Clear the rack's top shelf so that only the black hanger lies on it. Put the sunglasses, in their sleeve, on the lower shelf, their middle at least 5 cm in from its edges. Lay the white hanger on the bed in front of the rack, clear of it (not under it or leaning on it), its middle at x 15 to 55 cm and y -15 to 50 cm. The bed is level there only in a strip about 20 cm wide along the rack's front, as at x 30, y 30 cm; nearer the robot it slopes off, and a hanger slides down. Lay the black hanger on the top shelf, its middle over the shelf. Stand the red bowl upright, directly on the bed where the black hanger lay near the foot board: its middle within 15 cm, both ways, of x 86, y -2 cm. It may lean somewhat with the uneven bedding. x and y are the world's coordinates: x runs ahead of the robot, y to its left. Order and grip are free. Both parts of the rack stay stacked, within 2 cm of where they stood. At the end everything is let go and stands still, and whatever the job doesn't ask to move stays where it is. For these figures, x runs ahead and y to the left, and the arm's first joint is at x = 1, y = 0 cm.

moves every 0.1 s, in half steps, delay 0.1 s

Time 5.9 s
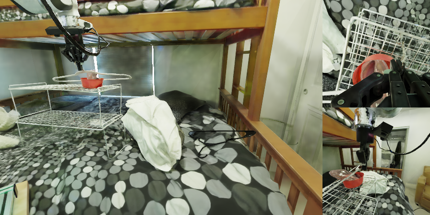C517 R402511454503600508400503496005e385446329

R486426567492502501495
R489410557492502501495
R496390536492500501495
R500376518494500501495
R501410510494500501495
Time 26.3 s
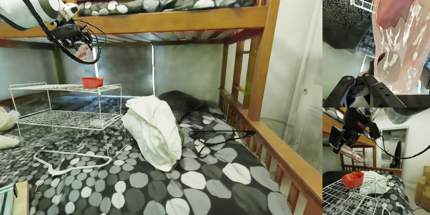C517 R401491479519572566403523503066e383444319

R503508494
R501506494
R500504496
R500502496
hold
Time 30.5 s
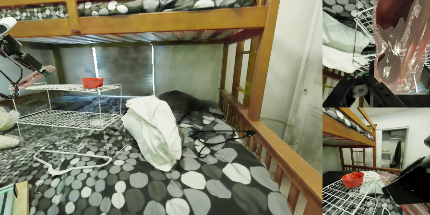C517 R379516424540576551421500561066e394453278

R496500502
R496498502
R498496504
R500496504
R500494504
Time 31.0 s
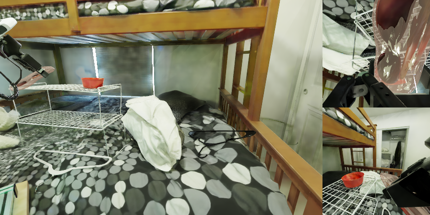C517 R378517424539577551421500561066e395453279

R500496504
R500498504
hold
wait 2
R491530509502496496490
R480556514509494493490
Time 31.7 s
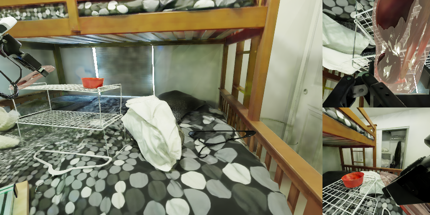C517 R378516424540576551421500561066e395452280

R478560514509494495490
R468580512511492495490
R468586514513492493490
R468594516517490494490
R477578511513492495490
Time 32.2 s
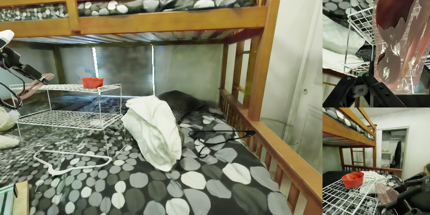C517 R374528428542570558419501558066e391450285

R479584512513492495490
R476584515513492495490
R472594517515490496490
R477582509508492497490
R486586520506494499490
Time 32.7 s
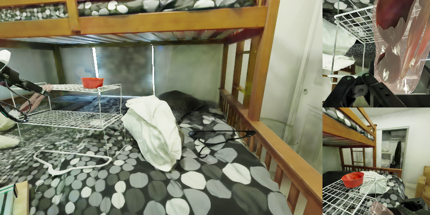C517 R369541431544561566416501555066e384447294

R492586531508494499490
R495590546510492497490
R494576538506494501490
R504570549502496502490
R517558560502498500490
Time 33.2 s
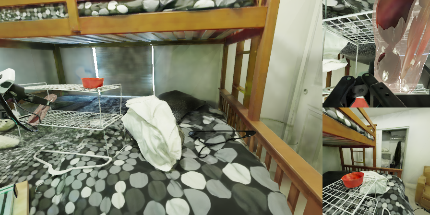C517 R369553437543555572414500552066e379445309

R530554574
R526546557500500500490
R531548560500500500490
R539544563
R546544570500500500490
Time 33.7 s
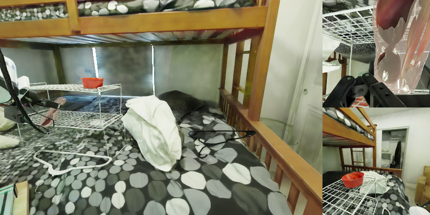C517 R374559450543551574414500550066e378445325

R540538555
R536556551
R533570546498502502490
R533584548
R526570533
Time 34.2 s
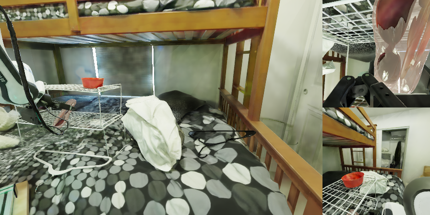C517 R380565461544549575414500551066e379448338

R526574535
R528574539
R528580539
R529570546495500506490
R529558546495502506490
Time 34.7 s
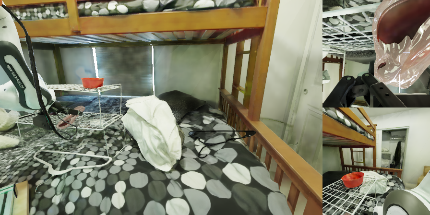C517 R385575469545548576414500551066e381453350

R527542541495502506490
R524532533496502504490
R520526522494500503490
R517524514493500505490
R515522510493498505490
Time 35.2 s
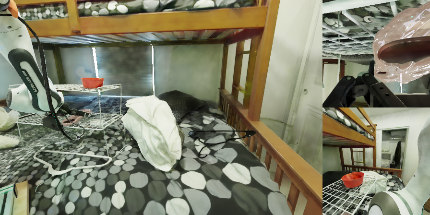C517 R388578477546547575414500552066e382457358

R515520508491498505490
R513520506491498505490
R513520506491498505490
R510520499491498505490
R507520495489496505490
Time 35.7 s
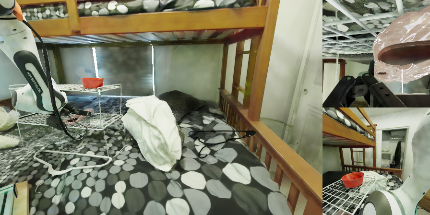C517 R390578481546546576415499552066e382459360

R505520491489496505490
R503518488489496505490
R504518486489496505490
R504518486489496505490
R504516486492498503490
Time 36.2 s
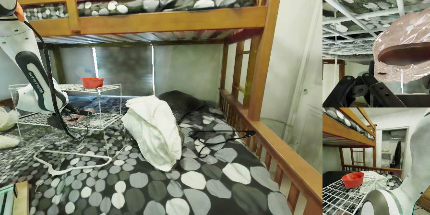C517 R390579481545548575414499552066e383459361

R503512488494498501490
R501508490
R499506492
R497504494
R497502494
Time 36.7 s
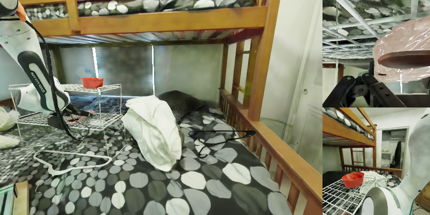C517 R391580480544550574414500551066e384459361

R497502494
R497502494
R497502494
R499502494
R499500494
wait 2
R502496500
R502496500
R502496500
R502496500
R502496500
R502496500
R502496500
R502494500502502500523
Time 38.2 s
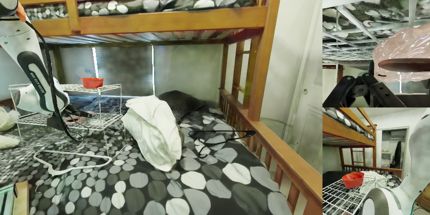C517 R390581479544551574414500551066e384459361

R502494498502502500523
R500494498502502500523
R500492500502502500517
R484474480502500500508
R471458456
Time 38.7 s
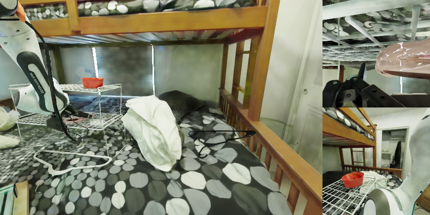C517 R390581478544551574414500551088e383458359

R461444437
R458434425
R457430421
R463430415498502500500
R470432412
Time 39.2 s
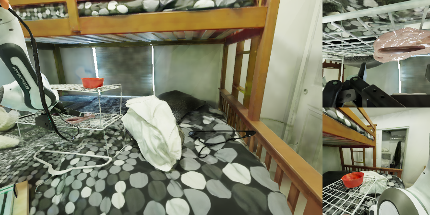C517 R383574466543551574414498551088e381452348

R476434411494500499500
R480438409492500501500
R484442408489498505500
R485444406487496507500
R487442406487496509500
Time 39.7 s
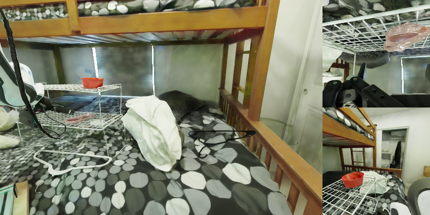C517 R381565450544555571415500553088e379446329

R487440406487496509500
R488438408487496509500
R494414413482494514494
R498390415478492518494
R504358446473490521485
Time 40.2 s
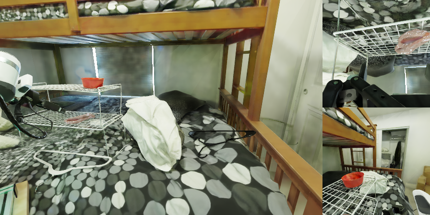C517 R382557432543566562416503554082e381445305

R507338475473486525491
R506330499471484527482e597536390
R513328512467484528491e602528439
R511330523465484526482
R510334533465484526490
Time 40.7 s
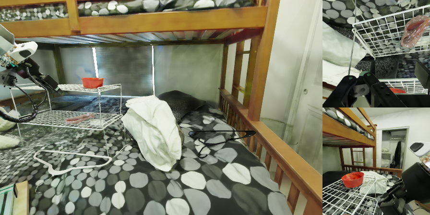C517 R387530427531582549415502552062e391450284

R502384536476486519491
R494428538486488513500
R490468533493492505500
R487486529496494504500
R489488527496494504500
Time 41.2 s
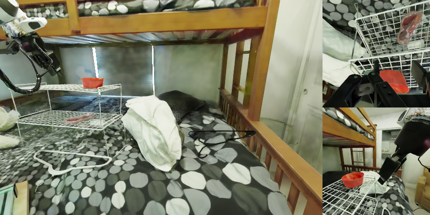C517 R389517429524588542413501549053e398451284

R489482527498494504500
R493480525
R498482520
R499488512
R500496504
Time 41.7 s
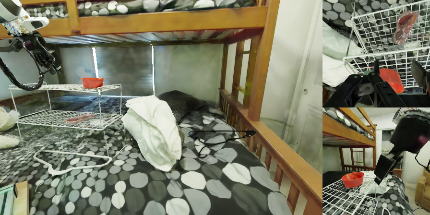C517 R387515432522588541411500546053e398450287

hold
R500502496
R500500496
R500500496
R500500496
R500500496
R500500496
R500500496
R500500496
R500500496
R506500499500502502500e496500500
R517498508496502504500e481494510
R538494522491504507500e463486526
R561488543489504511500e442476550
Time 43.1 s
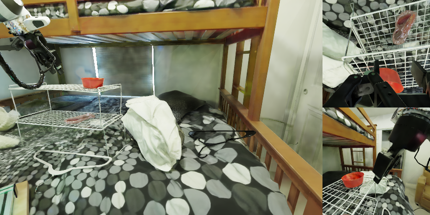C517 R388515432519590540411498547053e396449289

R583484568486506513500e426470580
R594486589486504515500e421466610
R602492606490502519500e430468635
R608498615494500521500e447474647
R610502615497500522500e467482649
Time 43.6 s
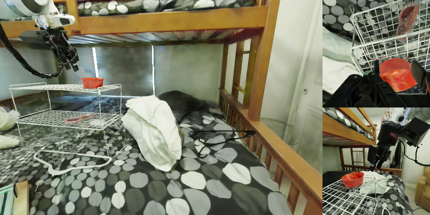C517 R404512442506594534413488548053e387446299

R606504609502498520500e486490639
R592504595504498517500e500496619
R568504574505498513500e508500589
R540502551501500506500e507502561
R518502532
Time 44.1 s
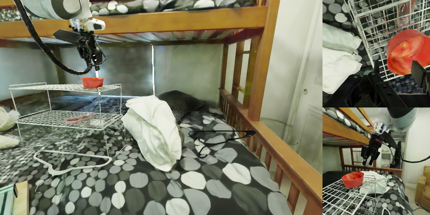C517 R419512455495593537415477547053e385444315

R508500521
R506500515
R509502511
R513504512
R511504509
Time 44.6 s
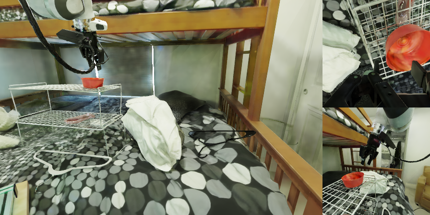C517 R419512457495593537414477546053e385444318

R507504509
R503502506
hold
hold
hold
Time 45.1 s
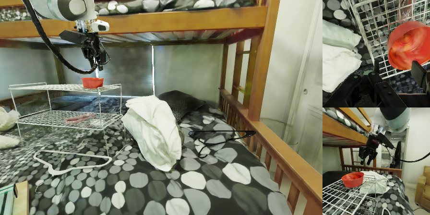C517 R420512458495593536415477547053e385444320

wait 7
R499528508502500500493
R498556518502500502493
R498560520502500500494
R500576532
R500584538
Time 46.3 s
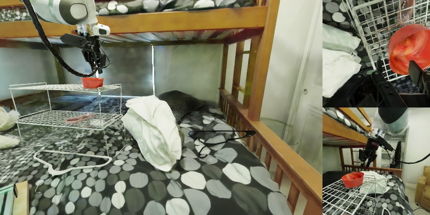C517 R420518459494594535415477548045e386445323

R497584540
R498580538
R499554530
R500532520
R498512514
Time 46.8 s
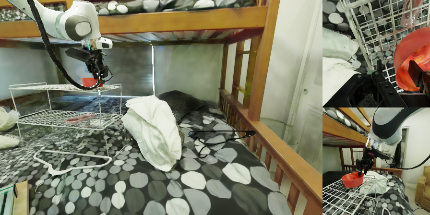C517 R420531464494594534415477548045e387446329

R499504512506498499500
R497502510506498499460
R499502510506500499460
R499504508504500498460
R498506504502500498467
